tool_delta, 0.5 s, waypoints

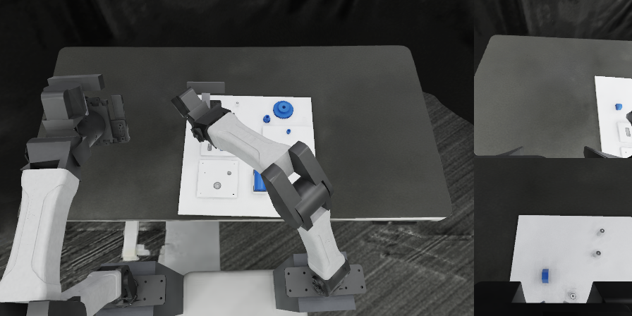R -76 852 450, -2 78 63, 100 2 0, 22. L -290 684 364, -4 67 74, 100 -1 6, 74. Camera 909, 0 92 39, 100 -1 0

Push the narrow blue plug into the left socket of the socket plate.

R513486518499504498501 L500500500500500500500
